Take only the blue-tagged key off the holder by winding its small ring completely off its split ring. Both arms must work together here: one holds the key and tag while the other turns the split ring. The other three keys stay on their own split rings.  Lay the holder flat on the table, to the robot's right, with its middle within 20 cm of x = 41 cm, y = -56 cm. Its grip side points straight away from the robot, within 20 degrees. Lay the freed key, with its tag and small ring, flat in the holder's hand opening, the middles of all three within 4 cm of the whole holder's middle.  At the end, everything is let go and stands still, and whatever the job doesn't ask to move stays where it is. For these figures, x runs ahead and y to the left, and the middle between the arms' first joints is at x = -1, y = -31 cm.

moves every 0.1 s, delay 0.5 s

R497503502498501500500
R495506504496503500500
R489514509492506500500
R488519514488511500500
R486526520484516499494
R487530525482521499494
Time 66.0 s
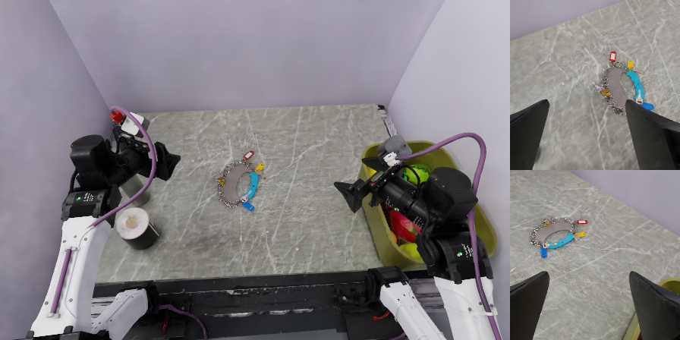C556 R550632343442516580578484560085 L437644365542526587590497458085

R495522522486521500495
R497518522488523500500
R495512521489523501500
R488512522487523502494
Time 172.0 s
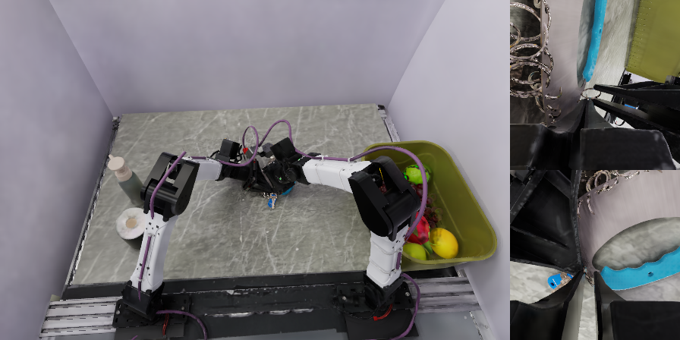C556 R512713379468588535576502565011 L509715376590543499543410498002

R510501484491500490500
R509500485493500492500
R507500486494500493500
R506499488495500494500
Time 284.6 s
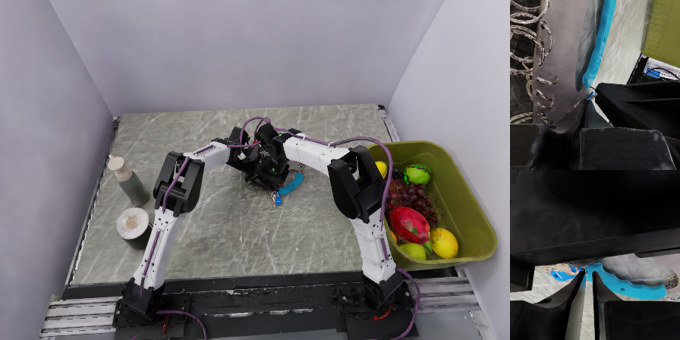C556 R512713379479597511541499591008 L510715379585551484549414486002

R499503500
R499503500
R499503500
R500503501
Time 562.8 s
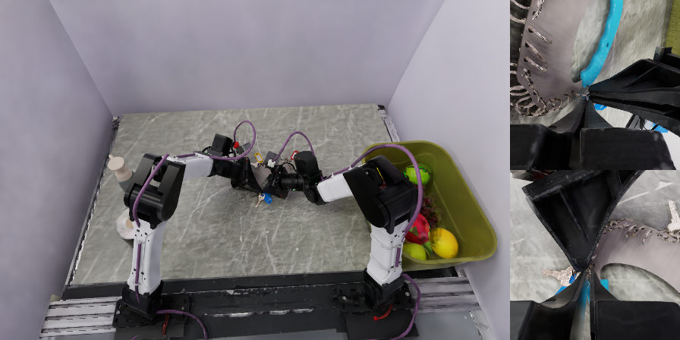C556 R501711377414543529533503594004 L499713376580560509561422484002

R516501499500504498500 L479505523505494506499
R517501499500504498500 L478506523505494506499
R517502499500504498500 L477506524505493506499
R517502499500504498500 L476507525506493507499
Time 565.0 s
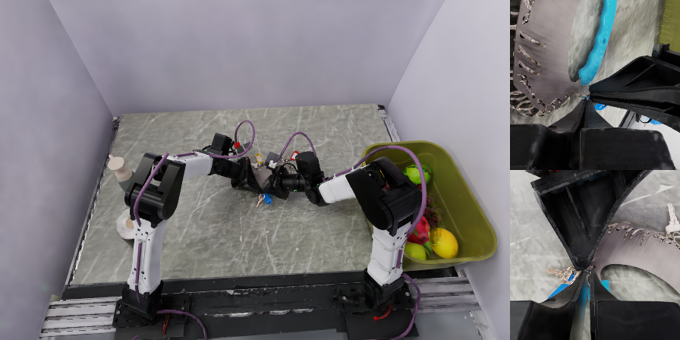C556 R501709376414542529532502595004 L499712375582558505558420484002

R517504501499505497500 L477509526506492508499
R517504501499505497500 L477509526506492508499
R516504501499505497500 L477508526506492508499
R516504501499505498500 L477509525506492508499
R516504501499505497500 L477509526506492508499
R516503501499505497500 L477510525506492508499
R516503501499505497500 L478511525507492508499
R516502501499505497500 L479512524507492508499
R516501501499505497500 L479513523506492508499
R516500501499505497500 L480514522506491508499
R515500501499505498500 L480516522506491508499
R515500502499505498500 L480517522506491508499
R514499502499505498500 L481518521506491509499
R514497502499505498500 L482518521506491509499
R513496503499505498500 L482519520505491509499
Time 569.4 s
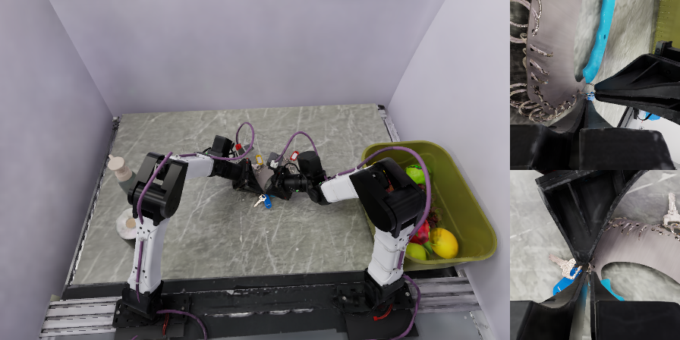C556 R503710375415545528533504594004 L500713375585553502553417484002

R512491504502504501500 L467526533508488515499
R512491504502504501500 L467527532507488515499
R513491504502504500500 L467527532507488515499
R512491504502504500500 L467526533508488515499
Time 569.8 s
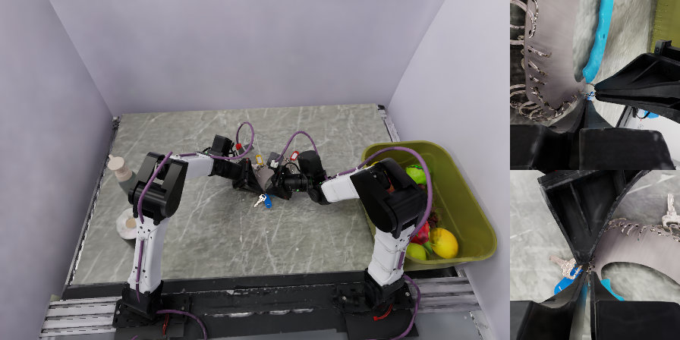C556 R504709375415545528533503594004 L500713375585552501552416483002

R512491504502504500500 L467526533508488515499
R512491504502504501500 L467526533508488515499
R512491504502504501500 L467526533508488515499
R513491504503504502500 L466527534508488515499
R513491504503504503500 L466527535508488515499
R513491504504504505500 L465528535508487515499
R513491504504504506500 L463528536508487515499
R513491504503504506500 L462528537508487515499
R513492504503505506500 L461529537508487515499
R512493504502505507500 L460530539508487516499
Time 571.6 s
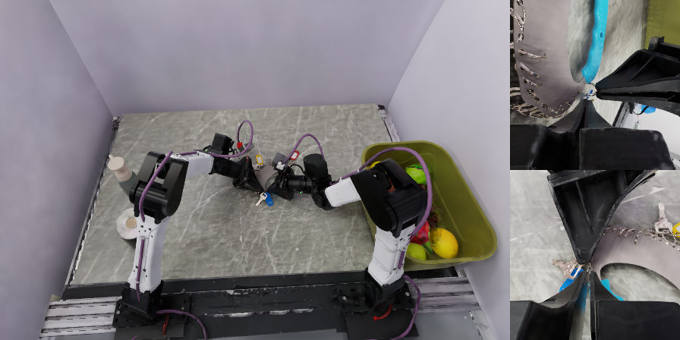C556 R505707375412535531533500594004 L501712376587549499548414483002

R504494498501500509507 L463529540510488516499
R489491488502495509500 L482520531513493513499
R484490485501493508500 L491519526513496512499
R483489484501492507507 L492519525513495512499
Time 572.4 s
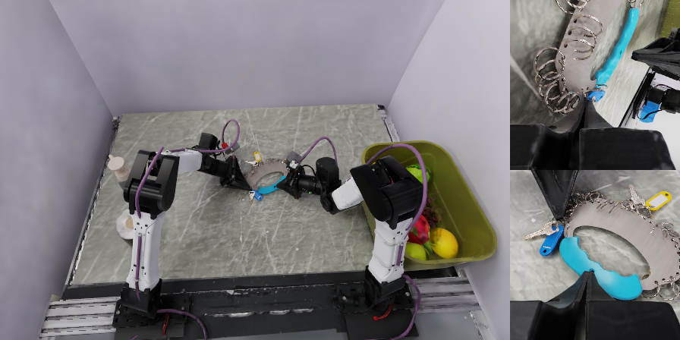C556 R513709381414530542544499590000 L489717380584555504555417492002

R492494492501495503500 L492518524512495512499
R497496497501497502500 L492518521510495511499
R500498499 L491518517507494511499
L491518513505494511499
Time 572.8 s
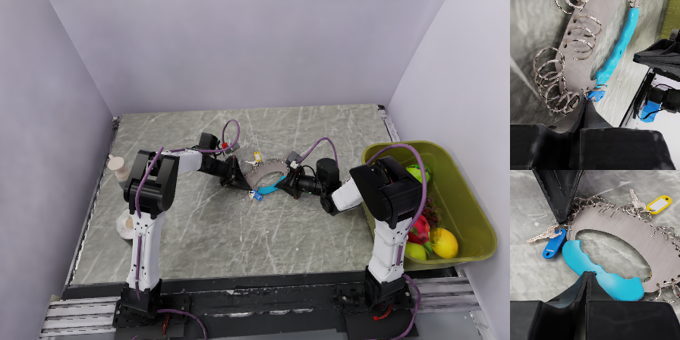C556 R511708379412527539541501591000 L489717381584555505555417490002

R502501501 L491518512504494511499
R502502501 L490518511503494511499
R502502501 L490518510503494511499
R501502500 L490518510503494511499
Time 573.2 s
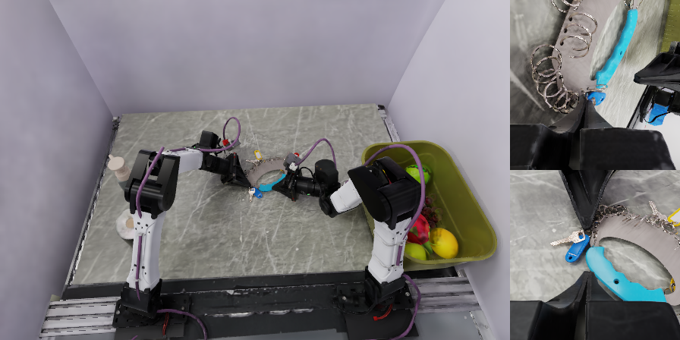C556 R509706377410524535537501593000 L490717384583555507555418485002

R501502500 L490518509503494511499
L490518509502494511499
L490518509502494511499
L490518509502494511499
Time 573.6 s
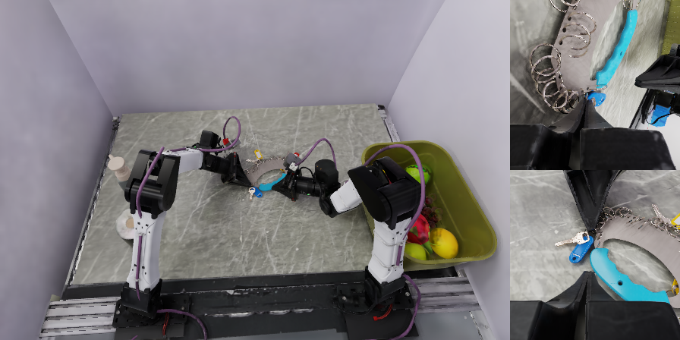C556 R509706377409524535537501593001 L490717384583555508555418484002

L490518509502494511499
R501498501499502497514 L490515509502494511499
R502495501498503496508 L489512508502494511499
R504488500495505492520 L489503508502494511499
R505477501496507489512 L488495507502494510499
R505466502495510485533 L487485505502494510499
R506463503493512482523 L487474504502495510499
R509469505489516481526 L482465501502495509499
R514479503485518480511 L479457499502496507499
R518492501482521481508 L472451495502496504499
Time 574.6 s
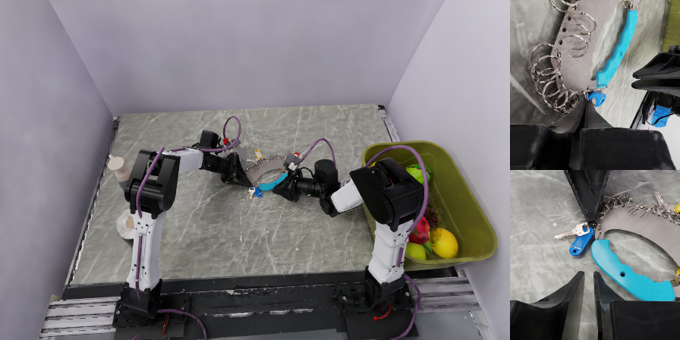C556 R510707376413531537540505591021 L490717384583555508556419484002

R520497500481523483500 L466448494503496502499
R520496500482525485500 L460450490502497502499
R518491502484525487500 L457455484
R517485505486525489500 L458459478
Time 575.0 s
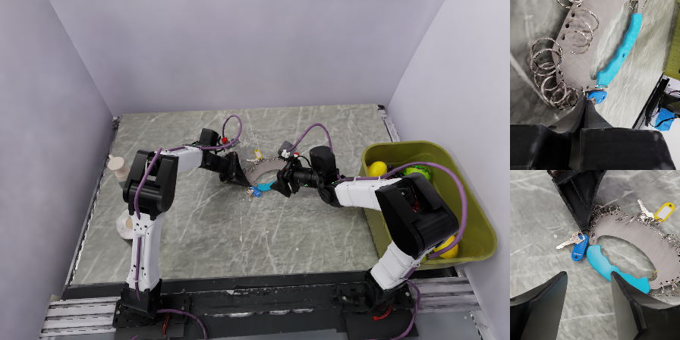C556 R510694378422544545550501586053 L487715383578561509562423485002

R516484505486526489500 L459461474
R517487504485526489500 L462461473
R517492503484526488500 L466461474
R518497501483527487500 L475465477499500497499
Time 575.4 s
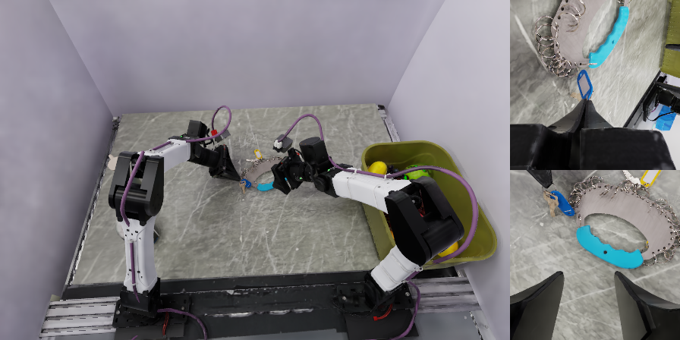C556 R514695378441564549567505575054 L477704384577562514564425484002

R519498499483527487500 L483469479498500497499
R516498498484527489500 L491474482498501497499
R515497497486527492500 L497478484498500497499
R512499497488528495500 L499479488499500497499
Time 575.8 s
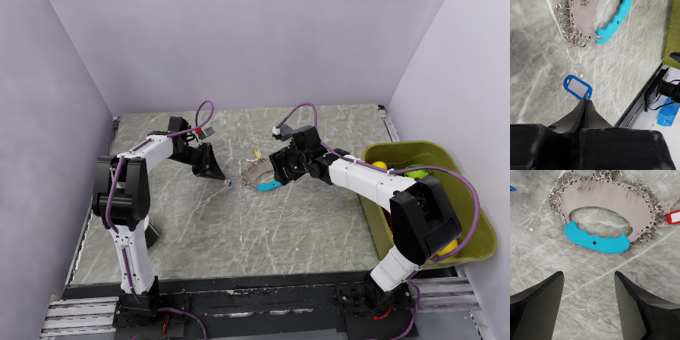C556 R517689381457574553581505558054 L465698380575565514566427484002

R509501497490529497500 L499478490499499496499
R505502498492531498500 L499478491499499496499
R503501500493532499500 L499478491499499496499
R502501501494531500500 L499480493500499497499
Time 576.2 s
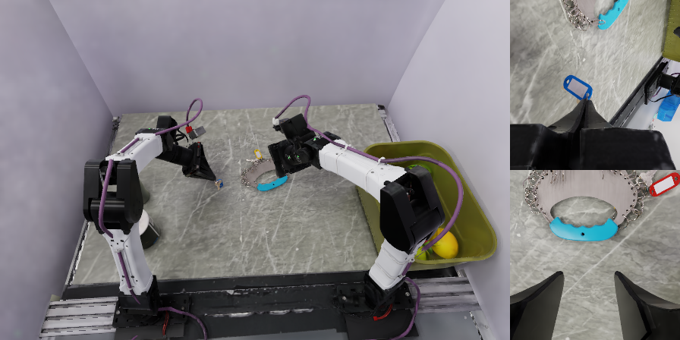C556 R520689383479585548594504535054 L461695377575565513566427484002

R503499502495531500500 L500485494
R504499502495531500500 L500493496
R503500501495531500500 L500501498
R502500501495532500500 L500505499
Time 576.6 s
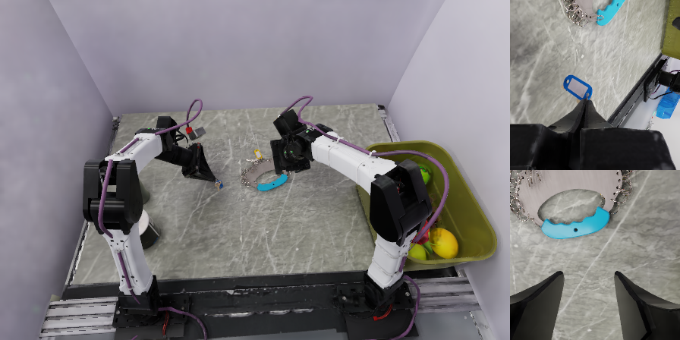C556 R521691382490589544599504513054 L461693376576564512565426485002

R503501500494532499500 L500505501
R503501500494532499500 L500505501
R504501499494532499500 L500504502
R505501498494531498500 L500504502
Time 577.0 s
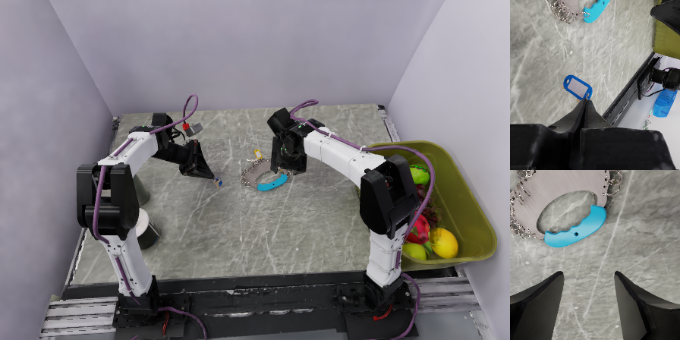C556 R520692383499591540599507486054 L461688374577562513563425483002

R505501497494531498500 L500504502
R505501498494531498500 L500504502
R506501497494531498500 L500504502
R507501496493531498500 L500504502
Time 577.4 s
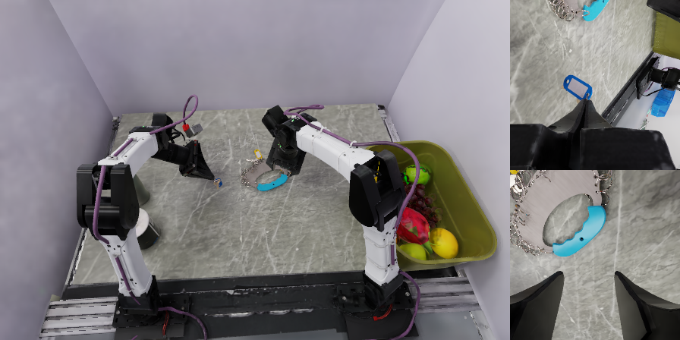C556 R519694384507594534591507459054 L461689374577562513563424484002

R507501496493532498500 L500502502
R505506495493529498500
R503510493493526498500
R504509492493519498500
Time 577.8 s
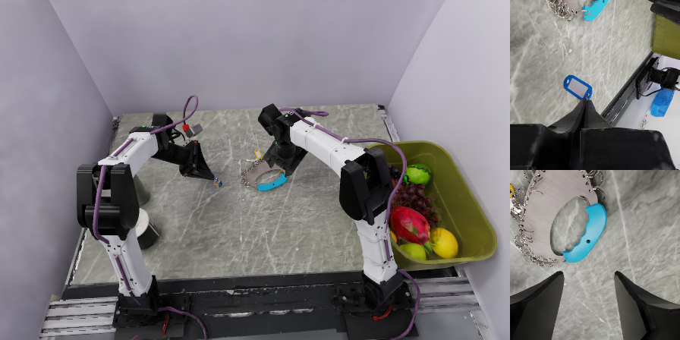C556 R518696386513596526577507436054 L461689374577562513563424485002

R503508492495513498500
R502505493496509498500
R502504494497506498500
R502507494497505497500
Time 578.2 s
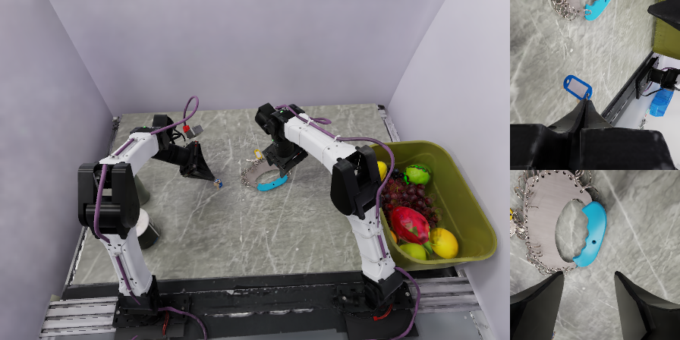C556 R517698386518597518558504419054 L461690374577562512564424486002

R503507494497504497500
R503508494497503497500
R502508494497502497500
R502509494497502497500
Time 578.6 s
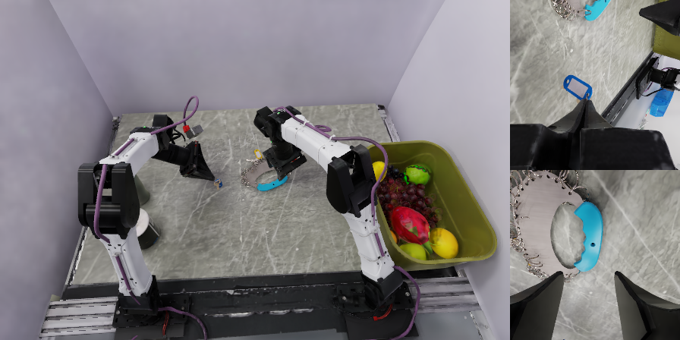C556 R516701386519597514550503413054 L461690374577562512563424485002

R502509494497502497500
R503507494497502497500
R503505493497501497500
R504505493497501497500
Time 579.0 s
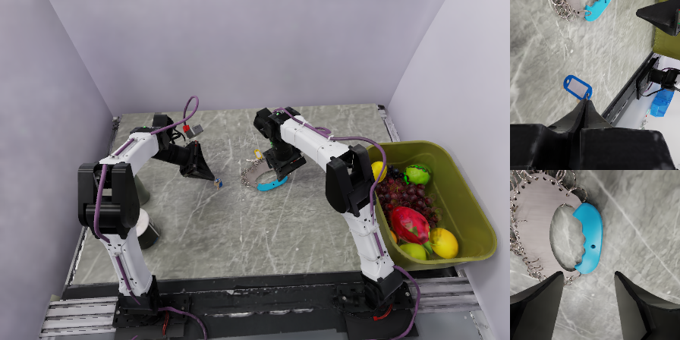C556 R516702386519597513548502412054 L461690374577562513563424485002

R504505493497501497500
R504505493497501497500
R504504493497501497500
R504503493497501498500
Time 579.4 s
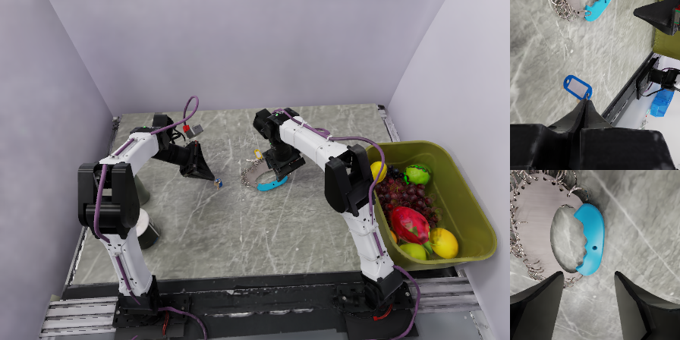C556 R516703386519597513547502412054 L461690374577562513563424485002

R504502494498500498500
R504500496
R503498498
R501497500
R501497501
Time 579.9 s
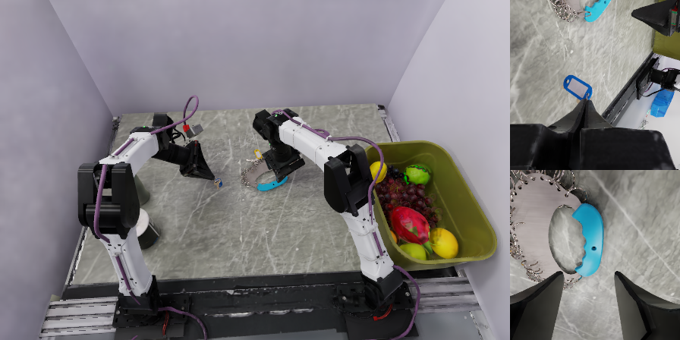C556 R516704385520597512547501412054 L461689374577562513564424485002

R500497501
R500497501
R500497501
R500497501
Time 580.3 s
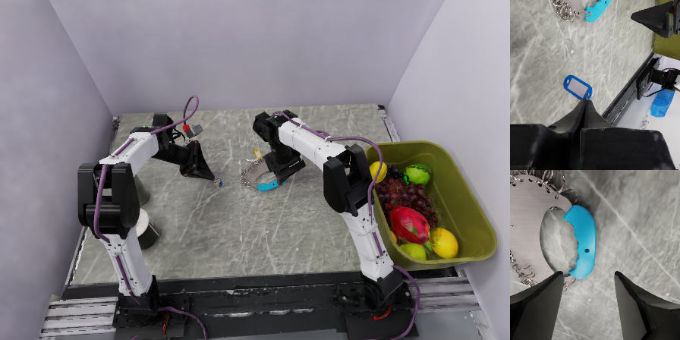C556 R517705384521597510547499412054 L461690374577562513564424485002

R500497501
R500497501
R500497501
R500497501
R500497501
R500497501
R500497501
R500498501
R500501501
R500504501500501500500
R499504501
R499505503
R499508503
R499509503501502501500
R498511504
R498511505502503501500
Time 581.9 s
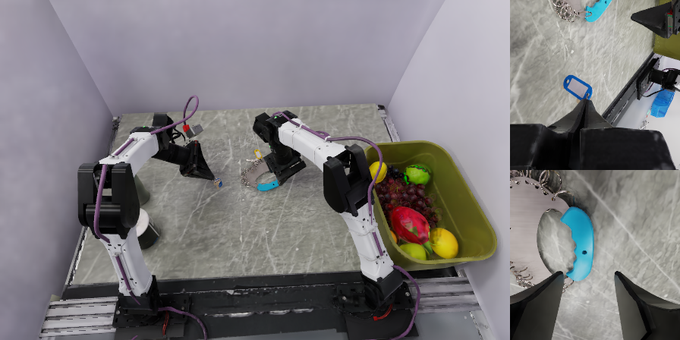C556 R517705384522597509547498412054 L461690374577562513564424485002

R497509506502503501500
R498510506502503501500
R498512506502503501500
R498512505501503501500
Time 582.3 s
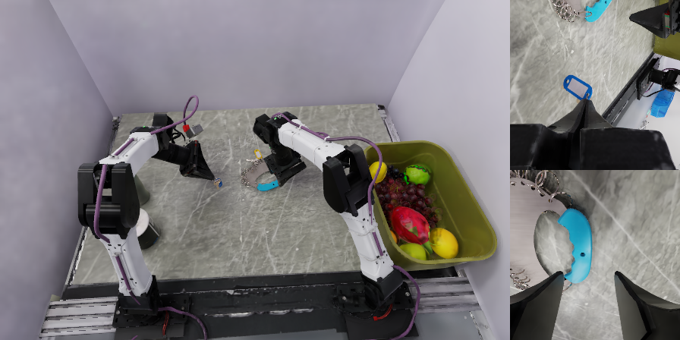C556 R517707383523597509547497412054 L461690374577562513564424485002

R498513505501503501500
R498514506501503501500
R498515505501503501500
R499516505500503501500
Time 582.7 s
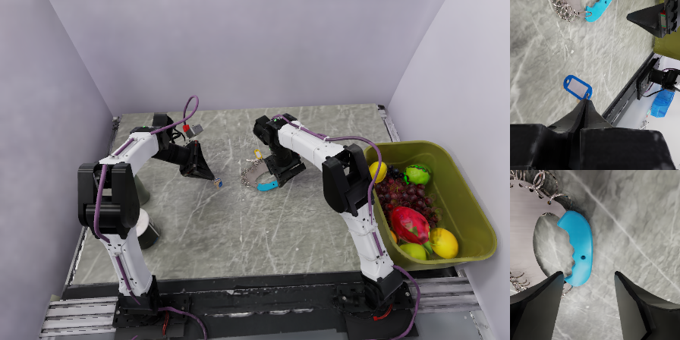C556 R517708383523597509546498411054 L461690374577562513564424485002

R499518505500504500500
R499517505500503500500
R499519504500504500500
R500522503499503500500
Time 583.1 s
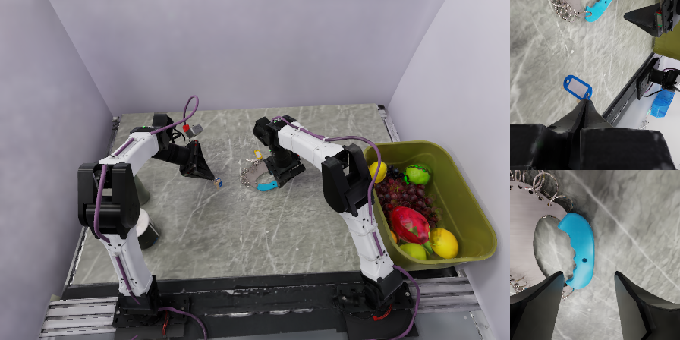C556 R517710384522597510545499411054 L461690374577562513564424485002

R501522503499503500500
R500522503499503500500
R500523503
R500523503
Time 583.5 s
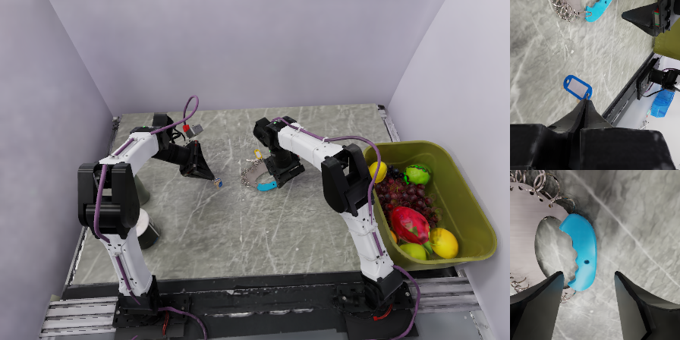C556 R517711384522597511544500410054 L461690374577562513564424485002

R501524503
R500525503
R500526502
R501527502498502499500
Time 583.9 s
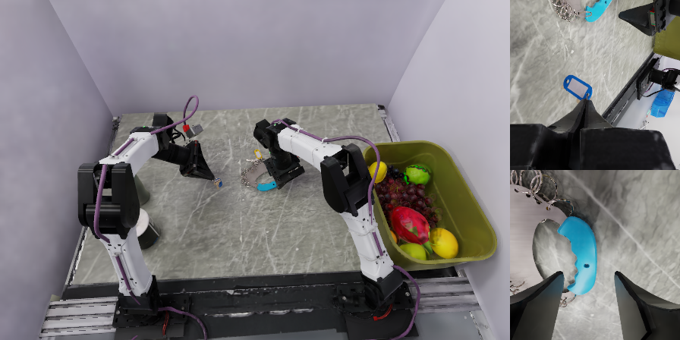C556 R517712384521597511543500410054 L461690374577562513564424485002

R501527501498502499500
R501526502
R501526502
R501526502
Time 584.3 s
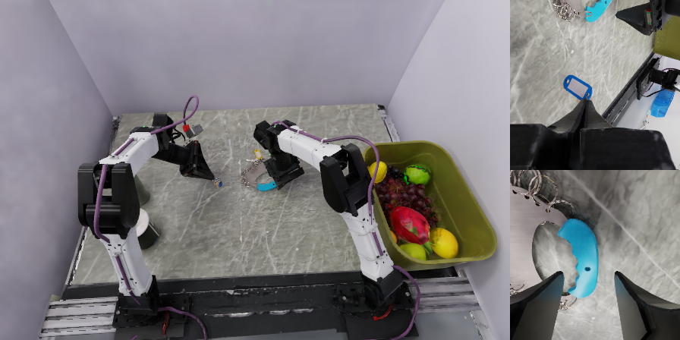C556 R516714385521597511543501410054 L461690374577562513564424485002

R501527501
R501527501
R501526502
R500500500500500500500
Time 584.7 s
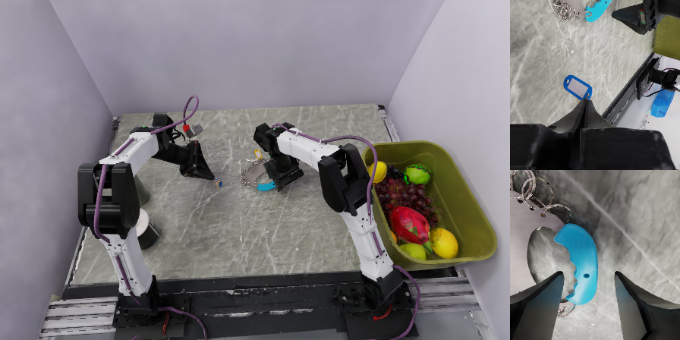C556 R516717385521597511543501410054 L461690374577562513564424485002

hold
hold
hold
hold
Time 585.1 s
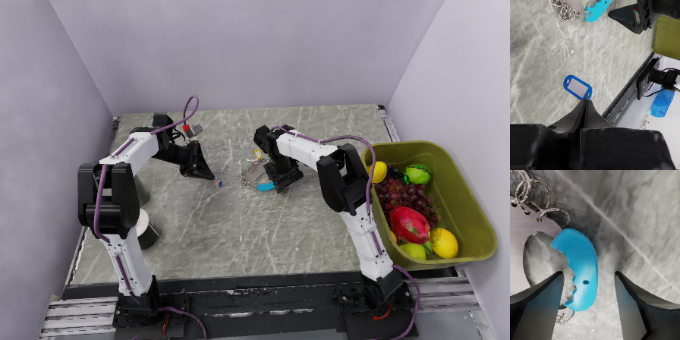C556 R517719384521597511543501410054 L461690374577562513564424485002

R500502500
R500502500500500500460
R500502500500500500460
R500502500500500500460
R500502500500500500473
R500502500500500500473
R500502500500500500473
hold
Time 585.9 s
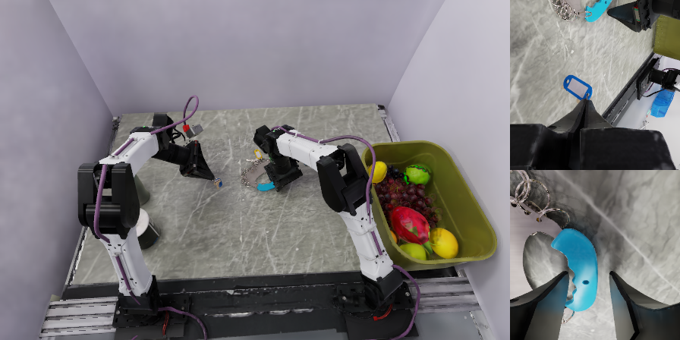C556 R517719385521597511543501410027 L461690374577562513564424485002

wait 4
R501499499
R502496499499499500490 L499500500501501501499
R504488498499496500490 L499500500503502502499
R506480496499494500490 L498500500505504503499
R509472495499490500490 L497500499507505504499
R511464493500487500490 L496499500508506504499
R513460494501483501490 L496498499509507505499
R515458497502481502490 L496497498509507505499
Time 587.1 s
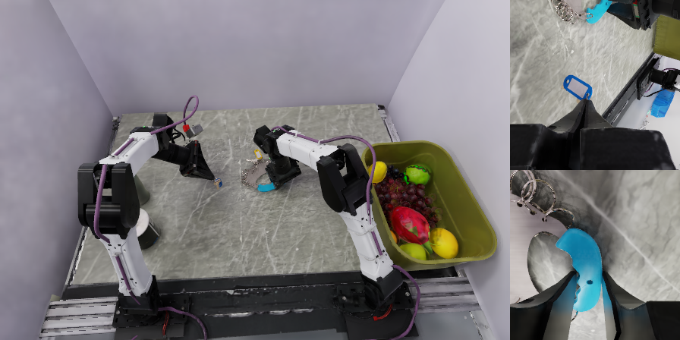C556 R517719384521597511544501410027 L461690375577563513564425483002

R518461499502477502490 L497497498509507505499
R520465502502474502490 L497496497509507505499
R519468503502472502490 L497495497510508505499
R516469505502470503490 L497494497510508505499
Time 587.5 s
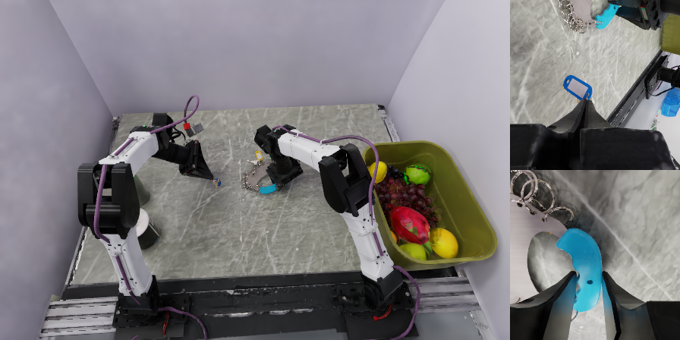C556 R518715382522597511552498415027 L460690375576564514565428476002

R513468506503469504490 L496494498510508506499
R511467507503469505490 L496494498510508506499
R510468507503469506490 L496495498510507506499
R508468508503469506490 L496495497510507505499
